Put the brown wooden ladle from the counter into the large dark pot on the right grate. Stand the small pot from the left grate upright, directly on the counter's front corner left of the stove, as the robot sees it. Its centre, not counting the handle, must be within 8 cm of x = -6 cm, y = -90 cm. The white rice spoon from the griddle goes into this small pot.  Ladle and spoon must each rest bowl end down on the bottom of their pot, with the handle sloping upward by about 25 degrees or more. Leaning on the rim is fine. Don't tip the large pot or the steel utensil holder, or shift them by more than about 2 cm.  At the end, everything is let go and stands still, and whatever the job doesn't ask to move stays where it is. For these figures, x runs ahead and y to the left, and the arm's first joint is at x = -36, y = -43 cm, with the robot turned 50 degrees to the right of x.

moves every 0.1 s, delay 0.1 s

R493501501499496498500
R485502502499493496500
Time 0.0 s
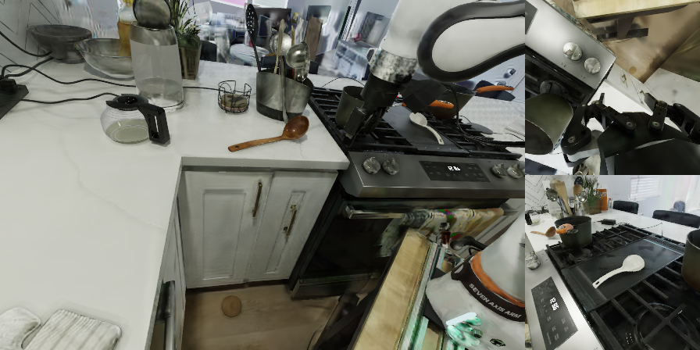C539 R572570384503599512427510433084e652469295

R469503504498485491500
R454502508497478487500
R444503511496473484500
R438504514495471482500
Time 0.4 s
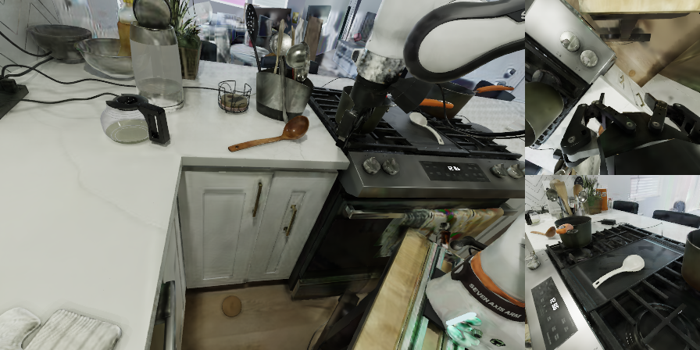C539 R565571383507599512437514423084e646468301

R436506517494470481494
R435506518494469480494
R434506519494469480495
R434505518494469481500
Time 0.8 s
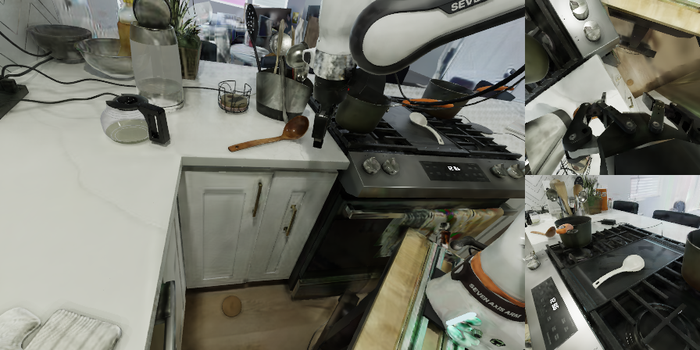C539 R548572384520597512466518408078e629468314

R433504518494470481500
R433504518495470481500
R433504518495470481500
R432504518495470481500
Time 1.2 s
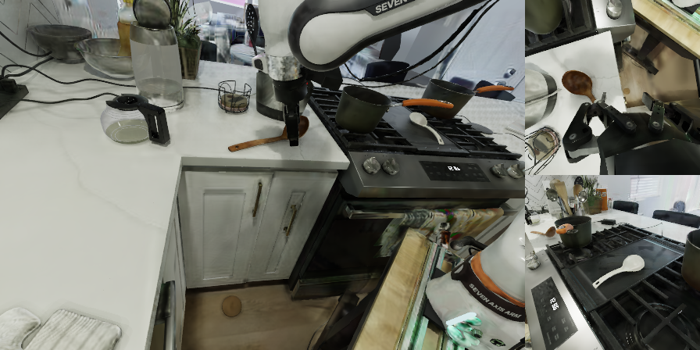C539 R530574387533593515499517401077e611475326

R432504518495470481495
R431504518495470482495
R435504517495473483495
R440503516495476485500
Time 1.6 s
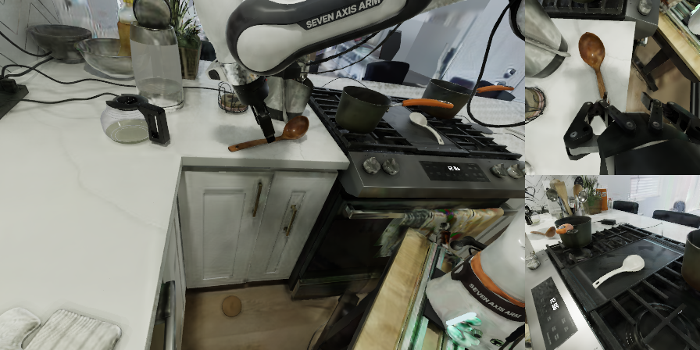C539 R515576389542588523528511405072e594485333

R452502514496481488500
R462501512497486491500
R475499510498492494500
R485496509498496496500
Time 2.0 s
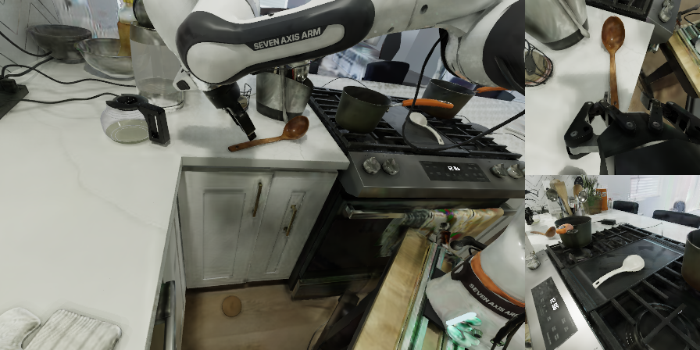C539 R500578392548583530550502413070e579501335

R491495508499498498500
R495494507
R496494506
R498494505
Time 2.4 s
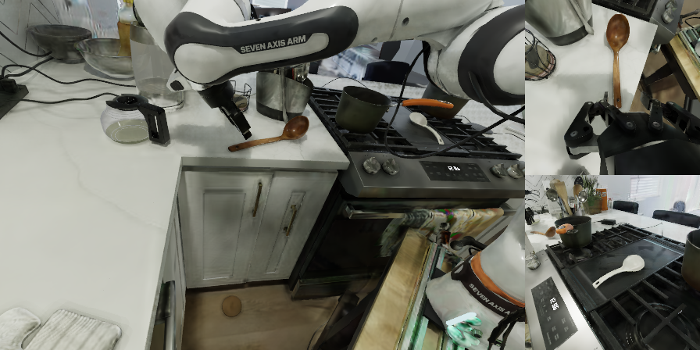C539 R498578393548582529552500414070e576506336

R498496503
R498498502
hold
hold
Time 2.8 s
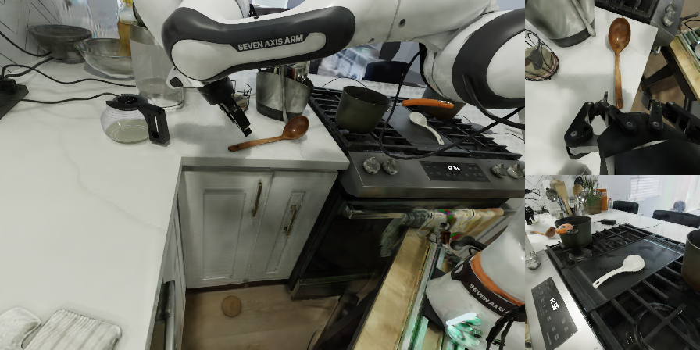C539 R497577394549582530552500415070e575507336

hold
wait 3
R505509503
R508518506
R511532509500499500492
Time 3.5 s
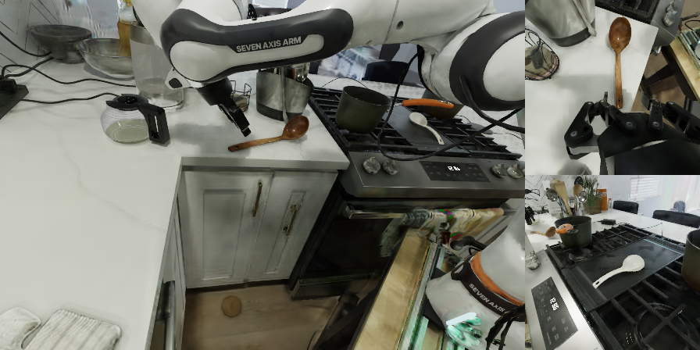C539 R497577394549582530552499415070e575508336

R513544512500499501492
R511542510501499501492
R509535506
R506524502501501502491
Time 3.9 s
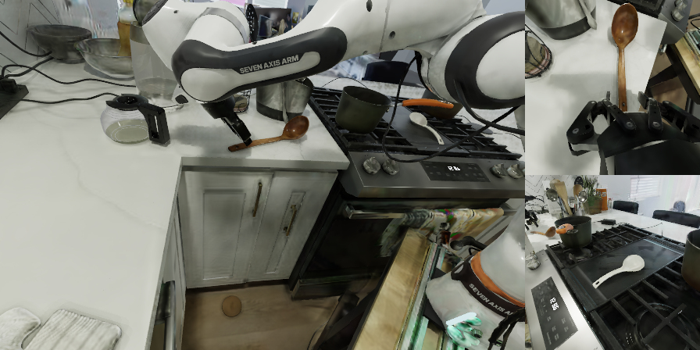C539 R499586397550582530554498416061e575508338

R504517499501501502493
R503511499501501502460
R503507500501501502460
R502506500501502502460
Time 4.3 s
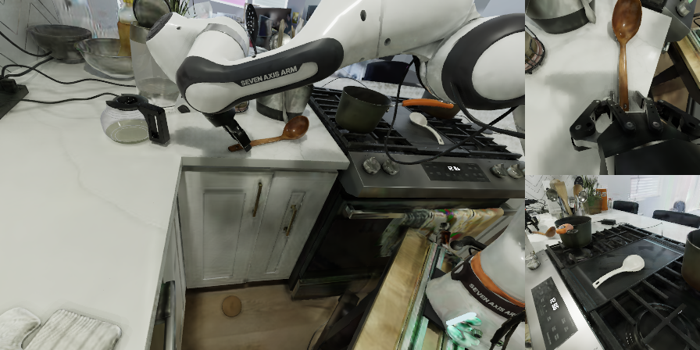C539 R500592397550581530554497416044e575509338

R502505501501502503461
R502505501501502503470
R502505501501502503477
R502505500501501502477
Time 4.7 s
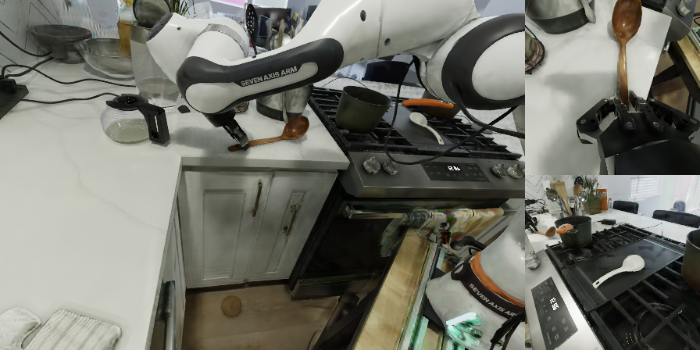C539 R500592397550581530554498416023e575509338

R503505499501501502477
R503505499
R503505499
R503505499
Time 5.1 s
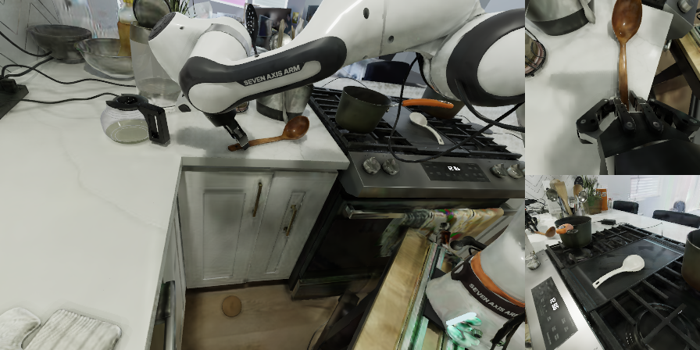C539 R500592397548582531553500415023e576507338

R503505499
R503495497
R503485495
R510464494
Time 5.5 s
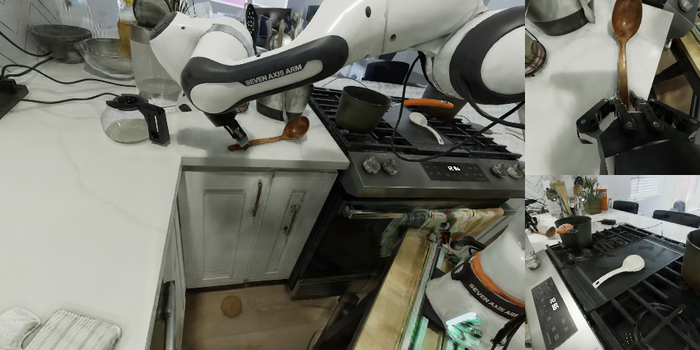C539 R500592397548582531553501415023e577506338

R516443493500501501490
R532428497501502503490
R548421501501503504490
R562424504501504505490
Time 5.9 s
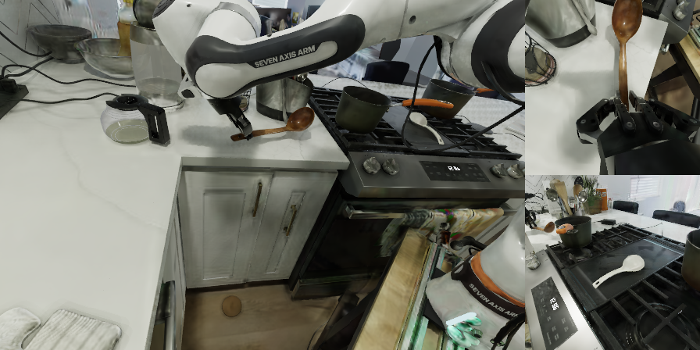C539 R503581399546583533552505415023e582499337

R569430506501505507490
R571437508501504508490
R572441508502504508490
R572444510502503509490
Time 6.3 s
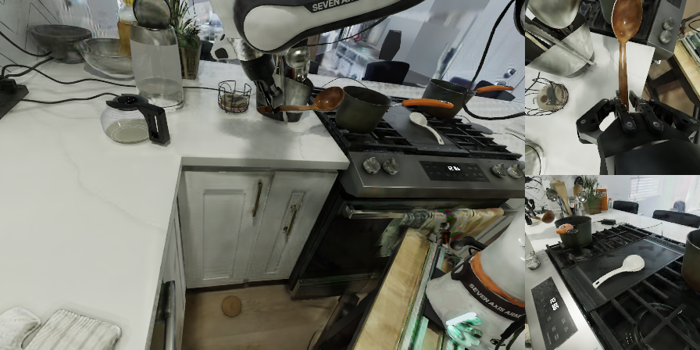C539 R520561404542584533546511412023e598483333

R571446511502503509490
R570448514502503509490
R569449516502503510490
R568452519502502510490
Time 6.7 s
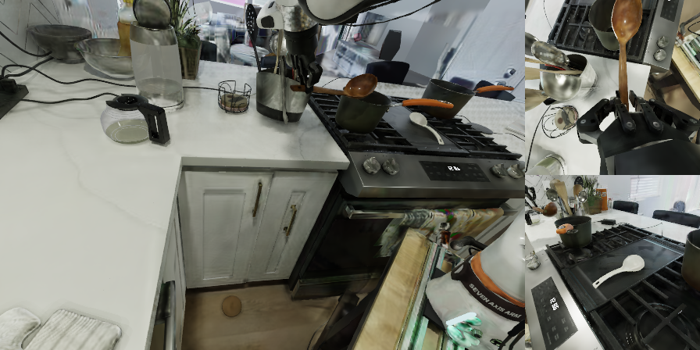C539 R540547411537586535540520410023e616472325

R567454521502502510490
R567456523502502510490
R566458525502502511490
R564461527503502511490
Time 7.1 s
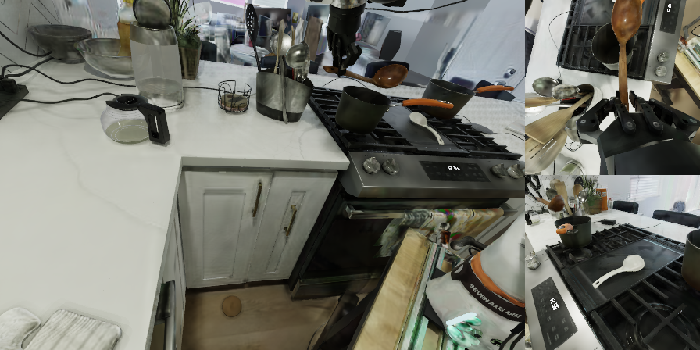C539 R561535421531587537532527409023e630468316

R563463529503502511490
R562466531503502511490
R561468533503502511490
R561470536503502511490
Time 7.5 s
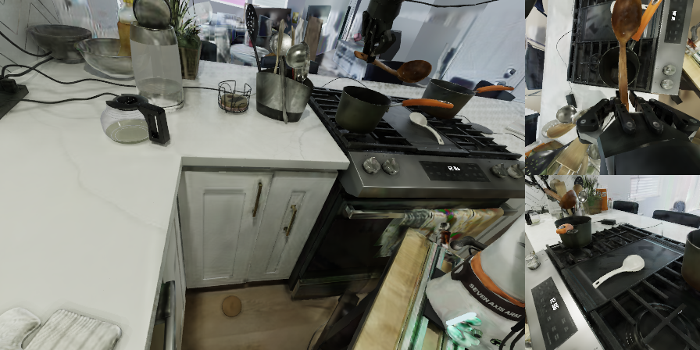C539 R582526432524588540523535409023e640467310

R560471538504502511490
R560473540504501510490
R559474541504501510490
R558476543504502510490
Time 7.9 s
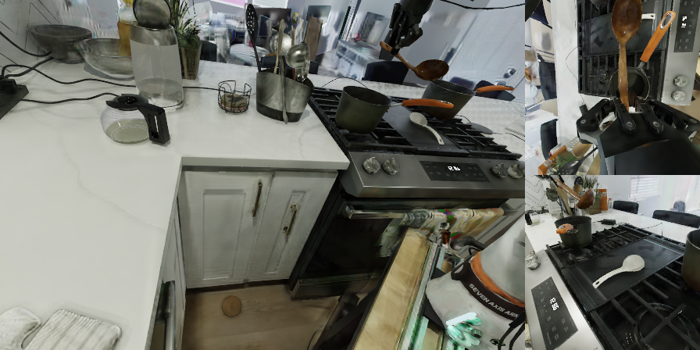C539 R603521444517588544514542410023e645467308

R558477544504502510490
R558477547504502510490
R557476551505502510490
R557476556505502509490
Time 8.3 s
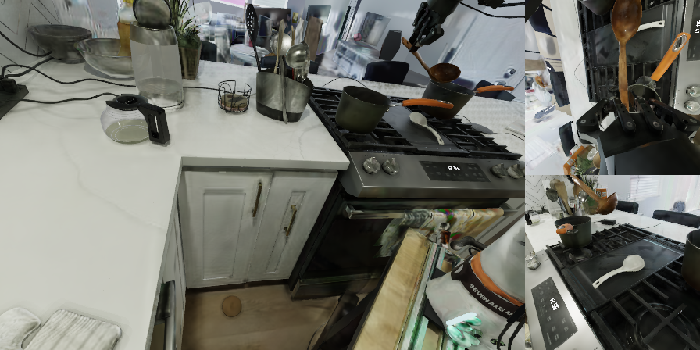C539 R623518455509588547504547412023e648467309

R557477559505502508490
R557478561505502508490
R557479563505503507490
R558479565505503506490
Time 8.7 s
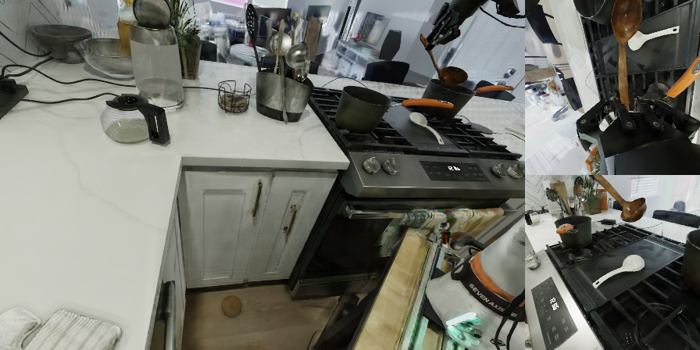C539 R643516468501586552492551415023e648468315

R558478566506502506490
R557478567506502505490
R557478567506502505490
R555479568506501504490
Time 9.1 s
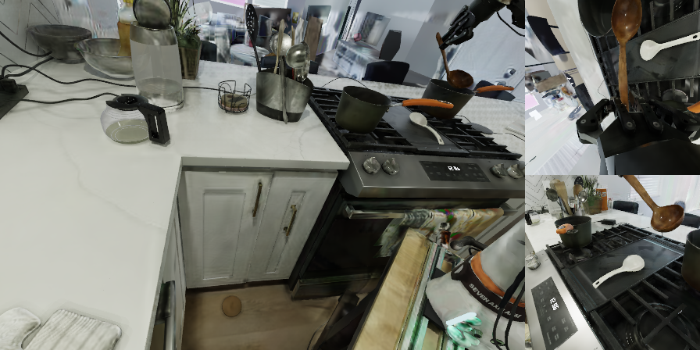C539 R665514482494582557479554419023e643470329

R553480567505500505490
R546482564504499504490
R539483561504498503490
R523485553503496502490
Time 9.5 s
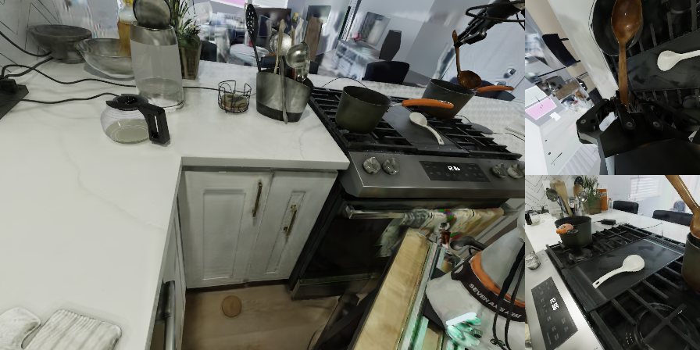C539 R687512495492578562466557425023e642476346

R509487546502494501490
R494488535502493499490
R484488526501492498490
R477487520501491498490
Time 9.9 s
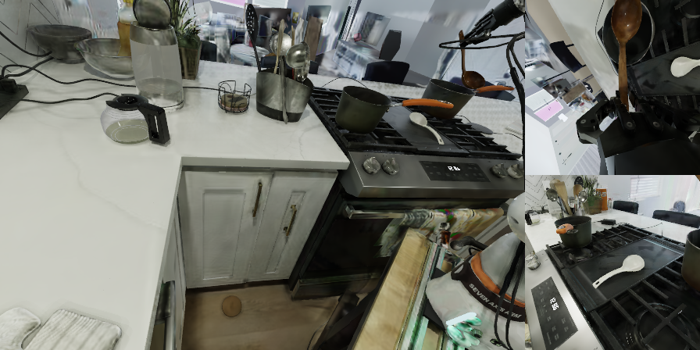C539 R697511503492576564462557427023e645483358

R475487516501491499490
R476487513501491499490
R477488512500492499490
R480488511501492498490
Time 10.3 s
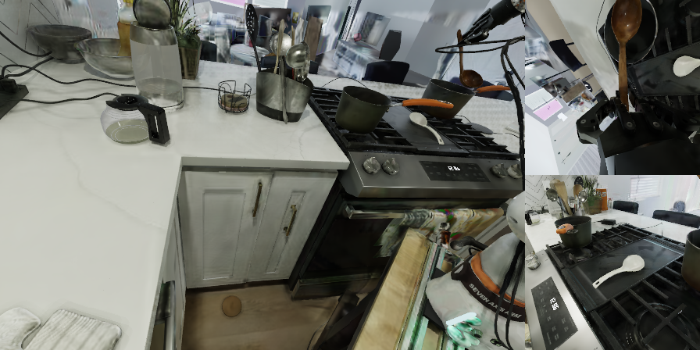C539 R696511505491577564463557426023e646485360

R485486510502494498490
R491485507502496498490
R496486504502498498490
R499489501
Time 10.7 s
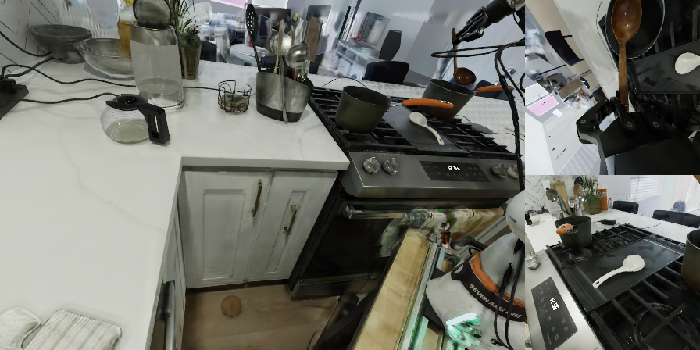C539 R692510508488577563468557425023e646487362

R500494500
hold
R500502498
R500502498
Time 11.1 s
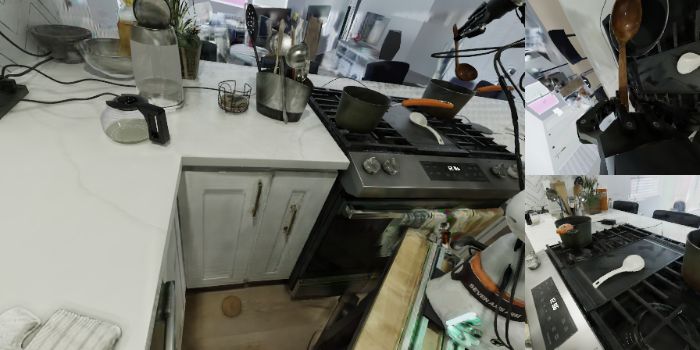C539 R692508508489576564469558425023e646487362

R500502498
R500502498
R500502498
R500502498
R500502498
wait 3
R499498499
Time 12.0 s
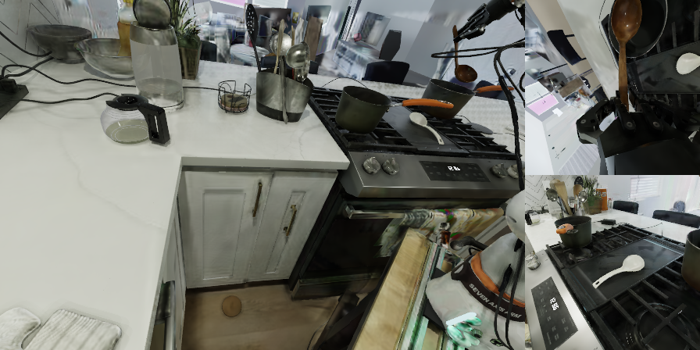C539 R692509508489576564469558425023e647487363

R499498499
R503509502500500503490
R506519504499500506490
R513538508498499512490
R520553513497499516490
R524562515496498517490
R526563516496499516490
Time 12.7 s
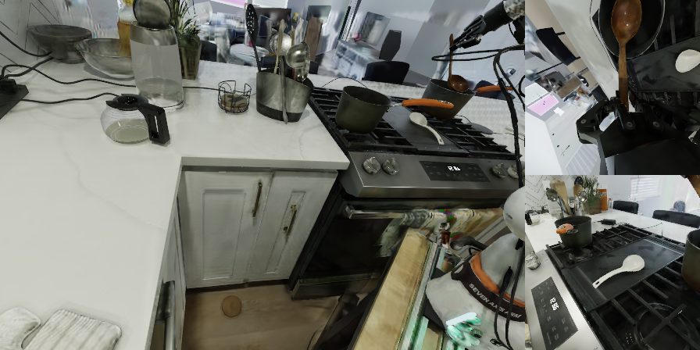C539 R694519509480576562462552424023e650490365

R519552516497499511490
R511542514498498507490
R503527512500498504490
R499517510501498503490
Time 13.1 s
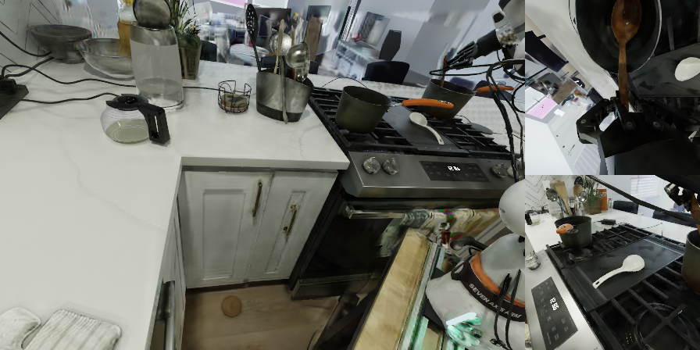C539 R700537510472576559457545422023e656496370

R500507508501498502519
R502502507502499501519
R503500506502499501519
R504500506502500501511
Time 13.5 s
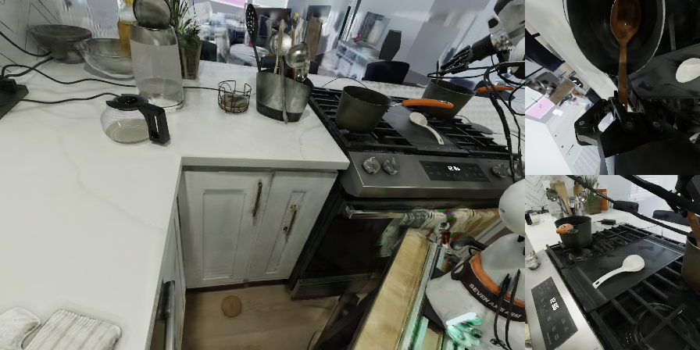C539 R699540511471576558457544421035e656498371

R504500506
R504500506
R504500506
R503501505
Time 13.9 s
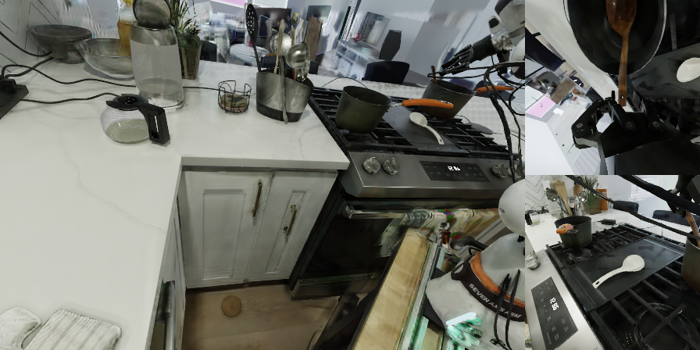C539 R699539511470575559457544421042e656498371

R502501505
R501501503
R500501502
hold
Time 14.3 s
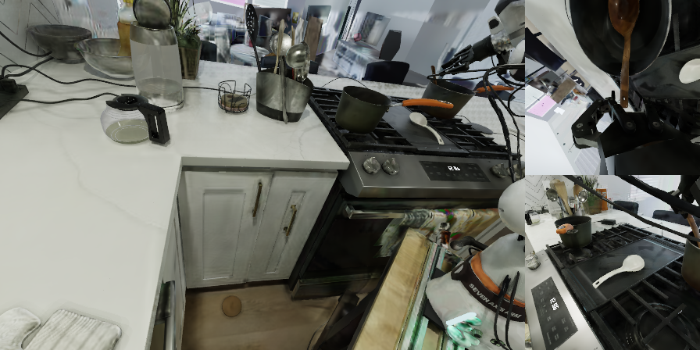C539 R700540512470575559457545422042e657499371

R502492496499500500505
R504484491499500500505
R508472483499500501513
R509464475498500501509
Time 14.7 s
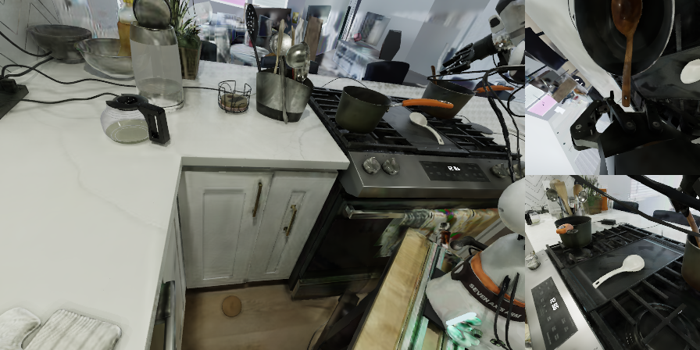C539 R701538513470574560457546422049e658499371

R508465473498500501510
R506469473497500501500
R502481478496500501500
R499492482495500501500
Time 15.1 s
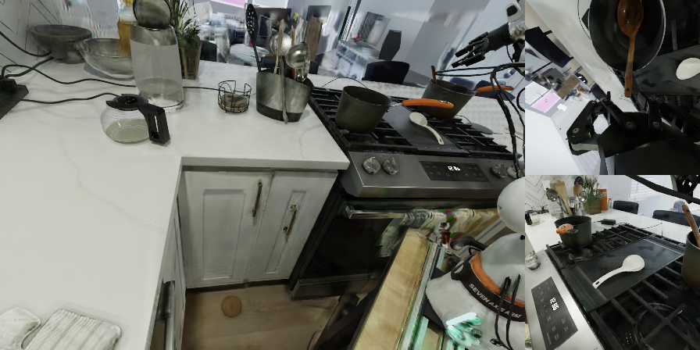C539 R704527509470572562458548423060e659497369

R498500486495501500500
R497503488495501500500
R497503488495501500500
R497503488495501500500
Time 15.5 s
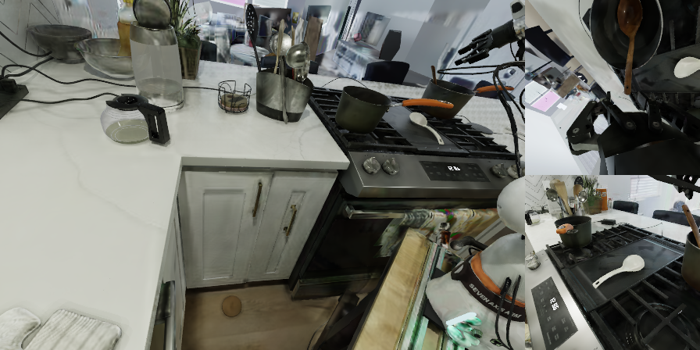C539 R705526508469573561458547423060e660496368

R497501489496501500500
R497500492
R498500493
R498501495
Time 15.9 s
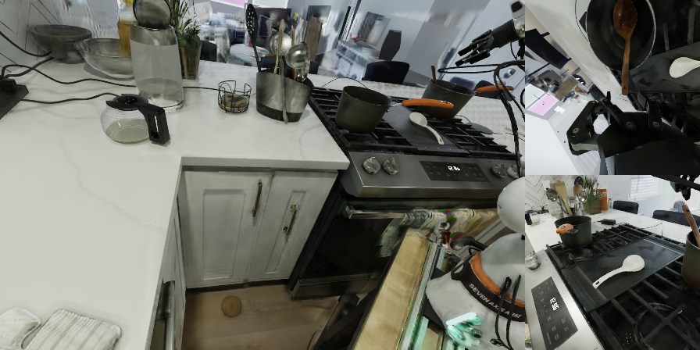C539 R704526506470575559457545421060e659495368

R499501497
hold
hold
hold
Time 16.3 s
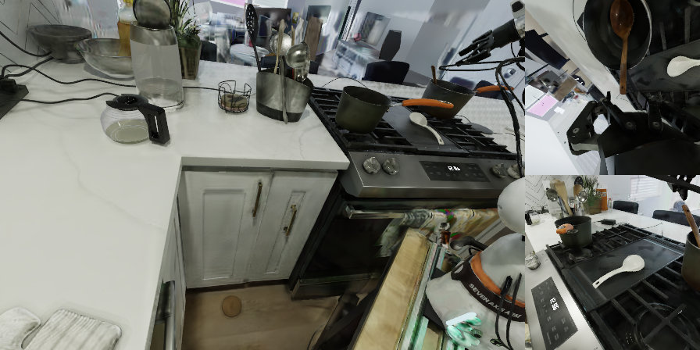C539 R704526505469575559457544421060e658494367

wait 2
R501500502
R501500502
R501500502
R501500502
R501500502
R499505493499503501500
R497511485498507502500
R491523466495515505500
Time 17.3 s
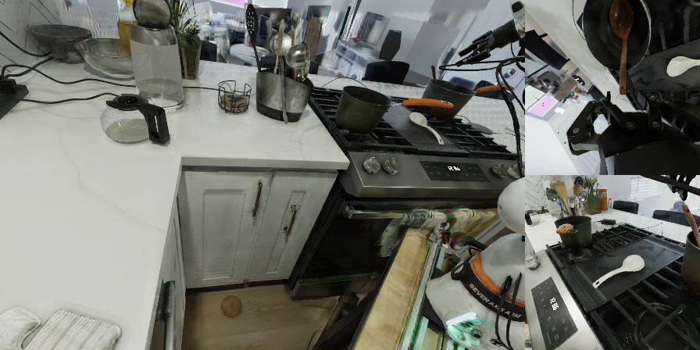C539 R704527505470575559456544422060e657493366

R485533449493521509500
R478540434492526512500
R472544423491528514500
R469546417491529515500
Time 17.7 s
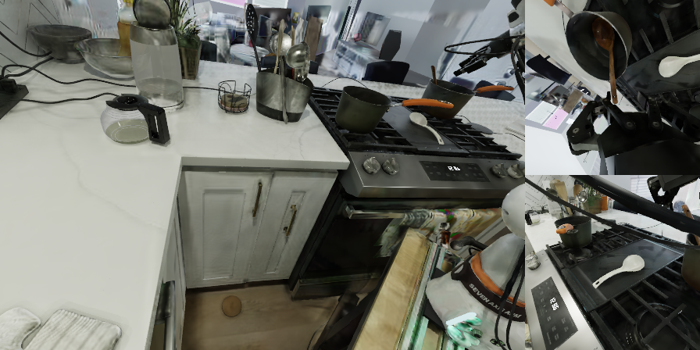C539 R704534497478577559442539428060e651485359

R468547414491529515500
R469546414491529515500
R470544416491529515500
R471542418492529515505
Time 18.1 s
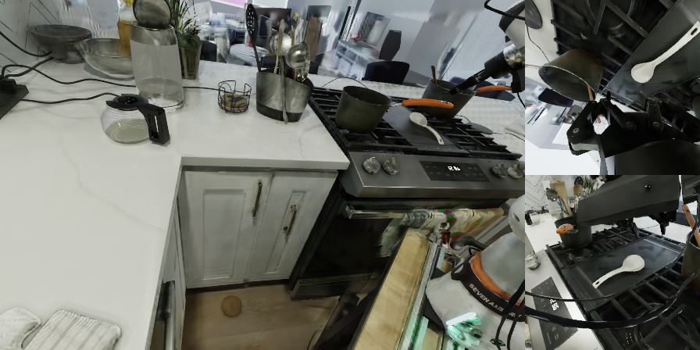C539 R697551474487582556417522448060e646473339

R473539420493530514505
R475534428494528513500
R477529435495526512500
R482519450497520510500
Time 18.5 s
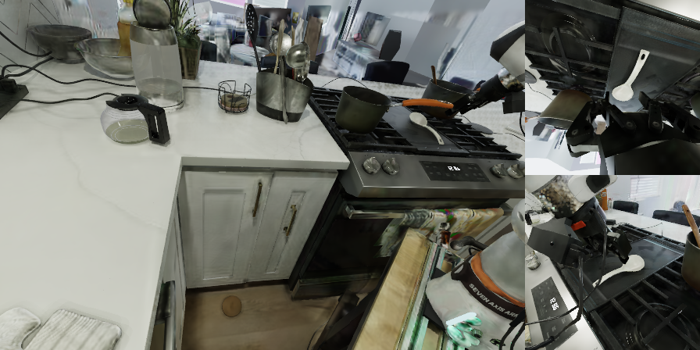C539 R690566453492586551404508472065e647468322

R489511462498516507500
R497502477500511504500
R501497489501508503500
R504494496501506502500
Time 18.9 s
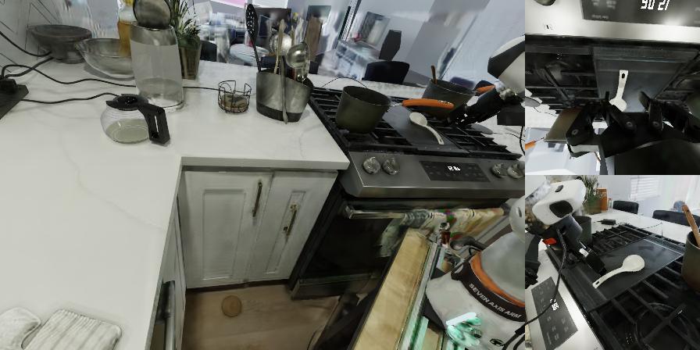C539 R685571442493587549401501484065e649467313

R505493499501504501500
R506494500501504500500
R506494500501504500500
R505495500501503500500
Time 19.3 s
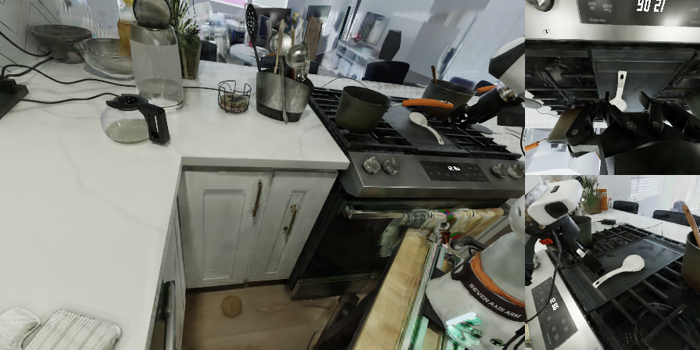C539 R685571441493587549401500487065e649467312

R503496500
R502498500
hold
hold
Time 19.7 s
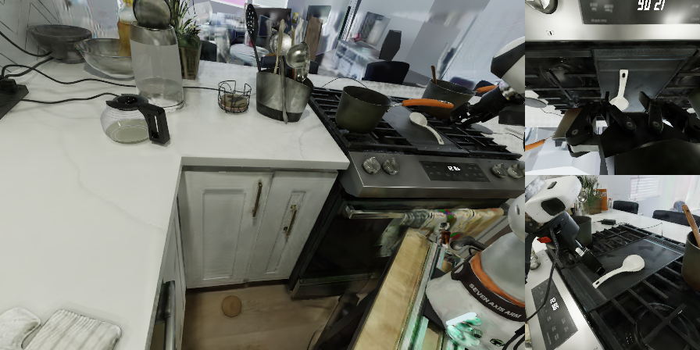C539 R686570441494586550401500489065e649467311

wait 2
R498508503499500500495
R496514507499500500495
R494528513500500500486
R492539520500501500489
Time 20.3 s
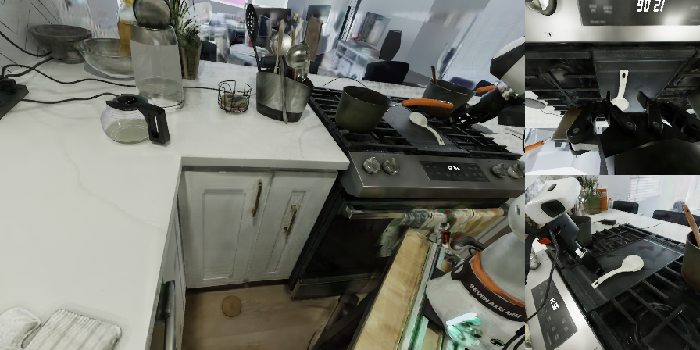C539 R686570441494587550401500489060e648467311

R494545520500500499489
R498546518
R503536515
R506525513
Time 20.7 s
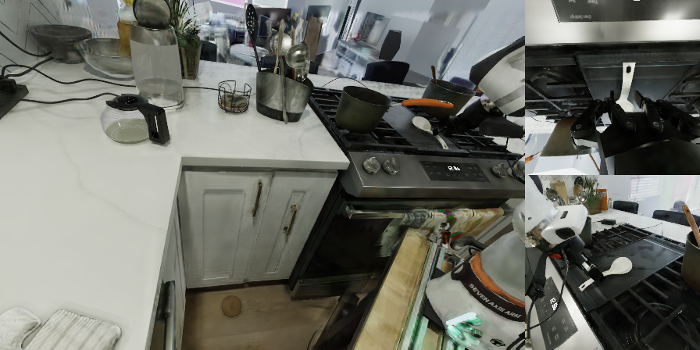C539 R682582444494587550401498490046e647468321

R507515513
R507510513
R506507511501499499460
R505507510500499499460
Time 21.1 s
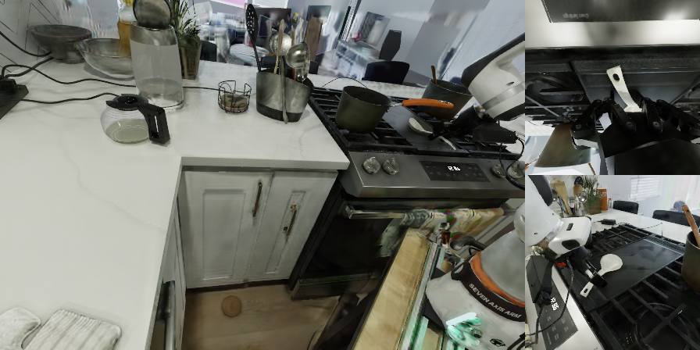C539 R682587445494587550400499490044e645469326

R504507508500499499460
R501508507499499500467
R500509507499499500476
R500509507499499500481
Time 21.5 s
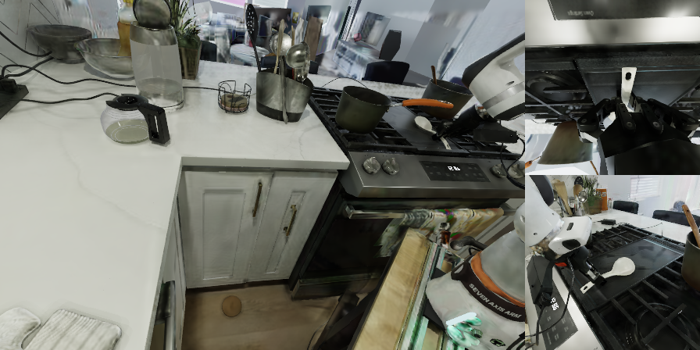C539 R684586445495586550400500491019e645469327

R500509506499499500481
R500509505498499500481
R500509503
R501509501
